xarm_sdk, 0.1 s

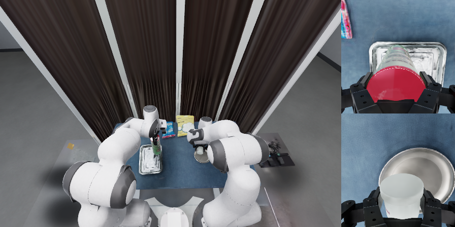R 453 -194 71, -17 3 -99, -15 -99 0, 47. L 453 143 229, 0 0 -100, -99 -12 0, 64. Camera -105 2 1150, 66 3 -75, 1 -100 -3
right.set_servo_cartesian([452.5, -194.4, 70.6, 180.0, 9.9, -8.8])
right.set_gripper_position(472)
left.set_servo_cartesian([453.5, 142.6, 229.5, 179.9, 0.2, -83.3])
left.set_gripper_position(637)

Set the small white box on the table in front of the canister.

right.set_servo_cartesian([451.9, -195.5, 68.7, 179.7, 10.0, -8.9])
right.set_gripper_position(72)
left.set_servo_cartesian([453.4, 142.6, 229.6, 179.8, 0.3, -83.2])
left.set_gripper_position(237)
